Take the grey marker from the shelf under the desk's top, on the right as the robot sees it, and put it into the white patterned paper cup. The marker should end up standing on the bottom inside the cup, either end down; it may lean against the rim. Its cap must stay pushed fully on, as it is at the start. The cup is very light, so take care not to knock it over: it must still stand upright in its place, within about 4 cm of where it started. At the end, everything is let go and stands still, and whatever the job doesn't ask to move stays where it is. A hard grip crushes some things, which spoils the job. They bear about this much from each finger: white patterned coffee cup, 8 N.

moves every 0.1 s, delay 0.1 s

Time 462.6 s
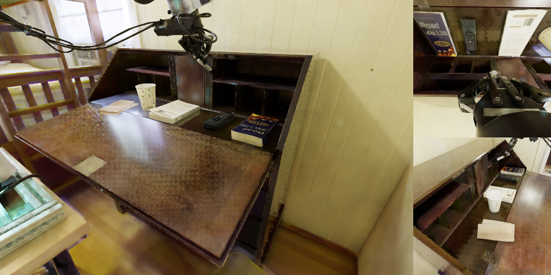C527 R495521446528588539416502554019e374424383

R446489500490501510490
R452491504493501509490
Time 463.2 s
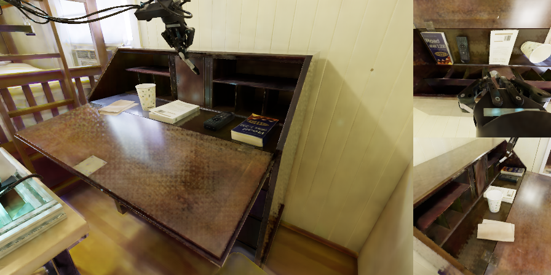C527 R478517448521595523416505554019e372419368

R457493510495500510490
R457492512493501509490
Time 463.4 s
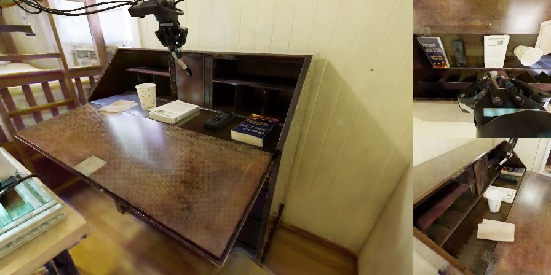C527 R472517449516597520416503554019e374418363

R452491514490501509490
R463490512492501507490
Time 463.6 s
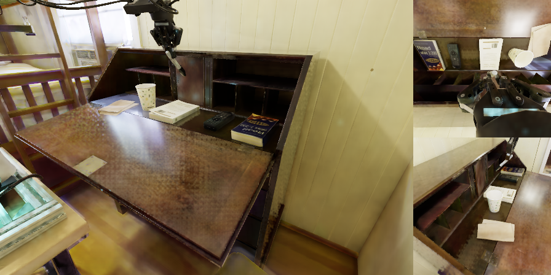C527 R465517451511598517415501553019e374418362

R464491513490502506490
R465492513489502506490
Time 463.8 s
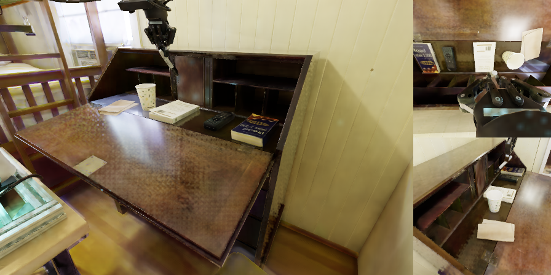C527 R459516454507599514415499553019e373418362

R461492516486503507490
R469493515488503505490
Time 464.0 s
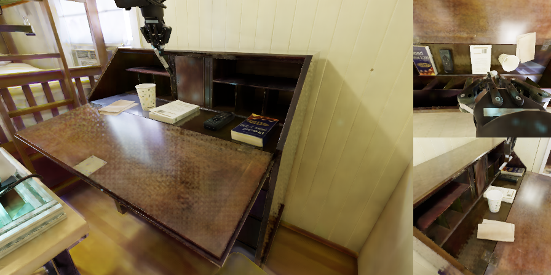C527 R453515456503599510415498552019e372418364

R469495518487503504490
R468496519485503504490
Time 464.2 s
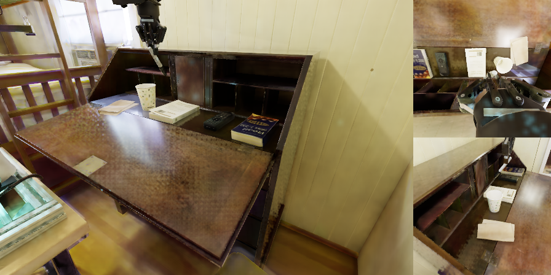C527 R448515458499600505415497552019e370419369

R467496520485503505490
R474496518486503504490
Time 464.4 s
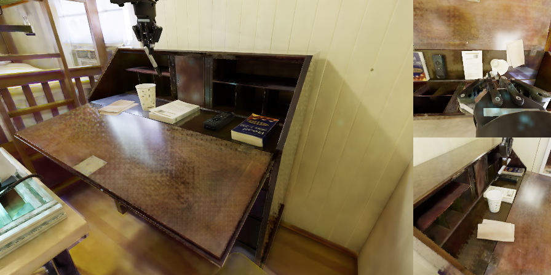C527 R442515461496600499415497552019e367420375

R481499515488503503490
R485501511489503502490
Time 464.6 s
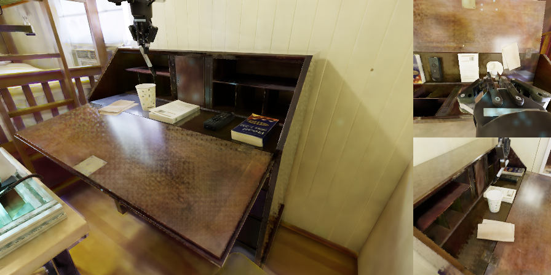C527 R437515465493600494415497553019e364422381

R487501509491502502490
R488499507492502502490
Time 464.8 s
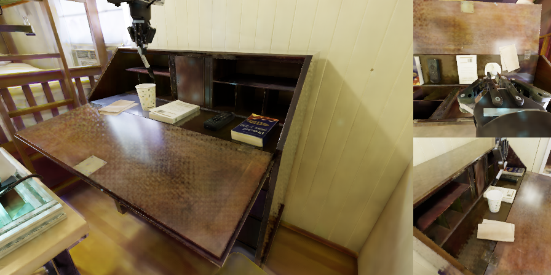C527 R434516466491599489415498553019e362424386

R490498506493502502490
R491497505494502502490
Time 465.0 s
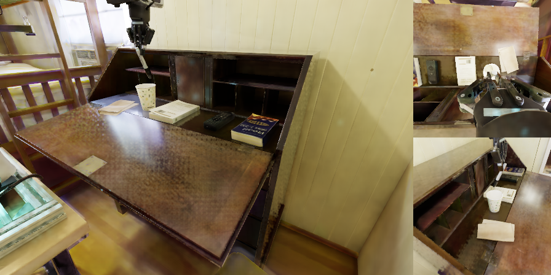C527 R432516467490599486415499553019e361425389

R492497505495502501490
R492497505495502501490
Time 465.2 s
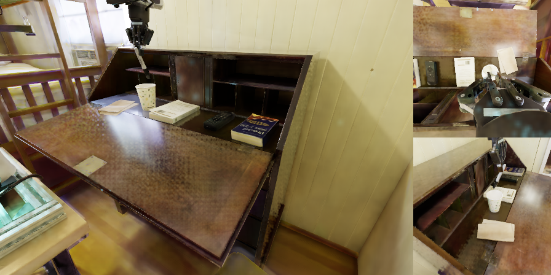C527 R431517468489598484415499553019e361426390

R492497505495503501490
R493497505496503501490
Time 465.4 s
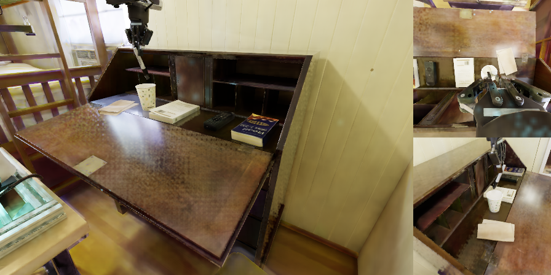C527 R430517469488598483415499552019e361427392

R496497503496503501490
R498496502497503500490
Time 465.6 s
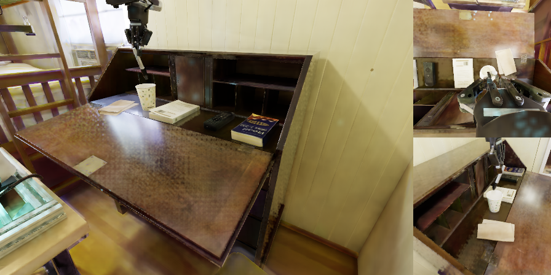C527 R429517470487598482415499552019e361428393

R499496501497503500490
R499495500498503500490
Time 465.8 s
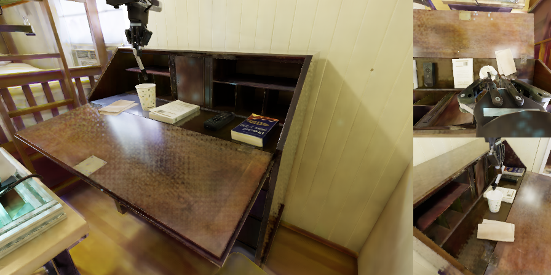C527 R429517470487597481415499552019e360428394

R499495500498503500490
R498495500498503500490
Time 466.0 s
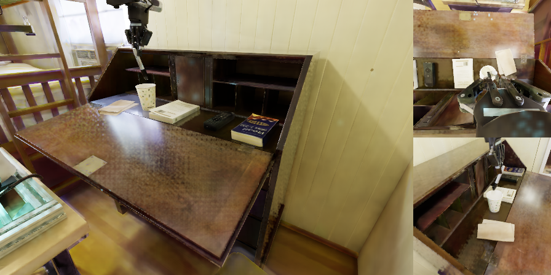C527 R429517470487597481415499553019e361428394

R499496501
R499498501
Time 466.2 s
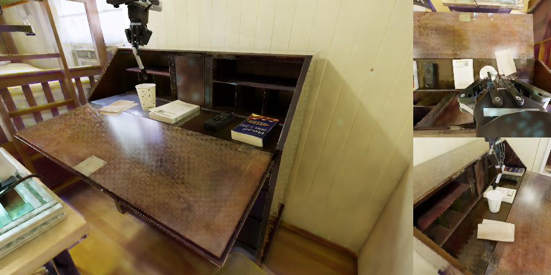C527 R428516470487597480415499553019e361428394

hold
hold
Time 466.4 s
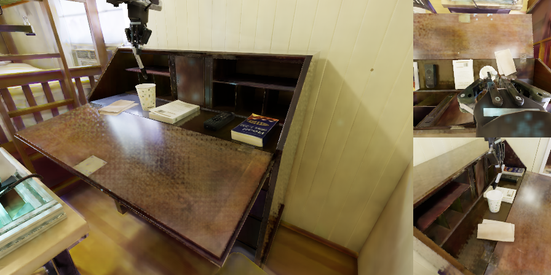C527 R428516470487597480416500554019e361429395

hold
hold
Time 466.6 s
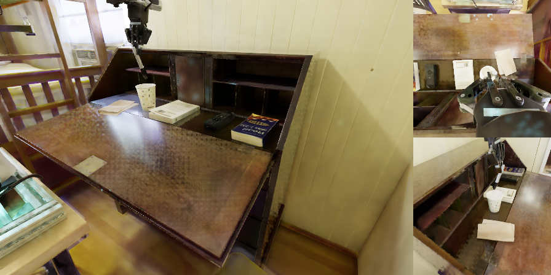C527 R428516470487597479416500555019e361429395

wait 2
R500514502
R501529504
R502531503
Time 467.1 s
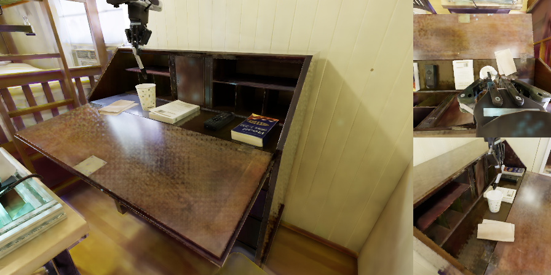C527 R428517470486597479416500555019e361429395

R504541504
R505548504502498498490
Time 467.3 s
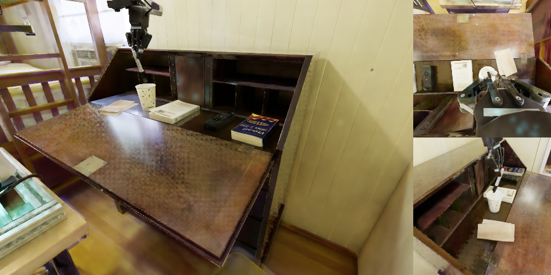C527 R428521470485596478417500556019e361430397

R505549504502498498490
R504548502502497499490
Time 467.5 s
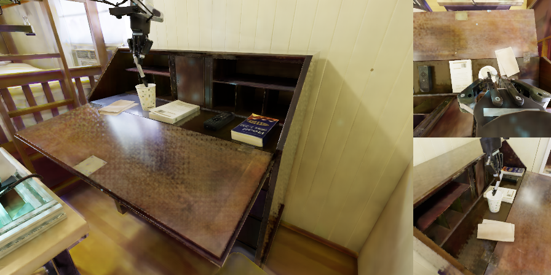C527 R428527471486596478417500556019e361432399

R504543501502497499490
R505536501503497499490
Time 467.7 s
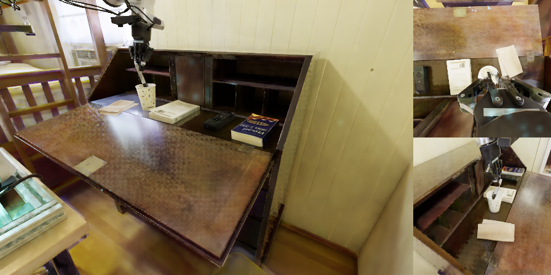C527 R428534472486596478417501556019e360434402

R505530501503497499490
R504525501503497499490
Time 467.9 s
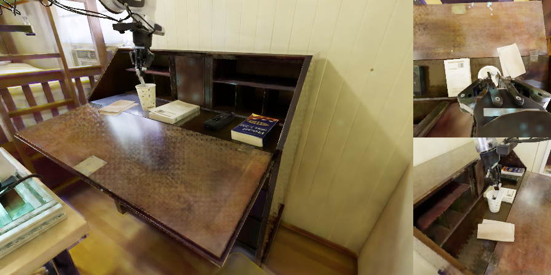C527 R428539472486596477417501556019e360435404

R504520500503497499490
R504515500503497499490
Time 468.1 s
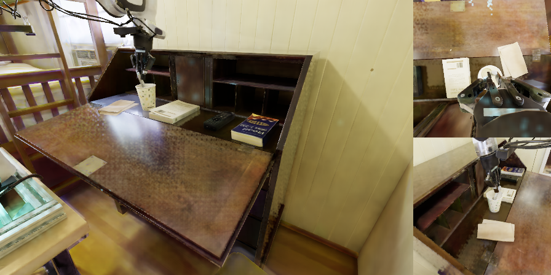C527 R428542472486596477417501556019e360436405

R504513499503497499490
R504513499503497499490
